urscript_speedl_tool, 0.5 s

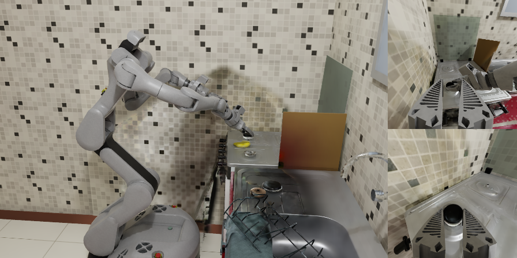R 332 790 2091, 56 64 52, 68 0 -73, 59. L 184 602 2120, 89 40 -23, -25 0 -97, 53. Base. Camera 825, 0 34 94, 100 0 0

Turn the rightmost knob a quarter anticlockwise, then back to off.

speedl(in_tool([-0.004, 0.003, 0.002, 0.00, 0.00, 0.00]), a=5) # right
rq_move(90) # right
speedl(in_tool([0.000, 0.000, 0.000, 0.00, 0.00, 0.00]), a=5) # left
rq_move(143) # left
set_base([0.000, 0.000, 0.000])
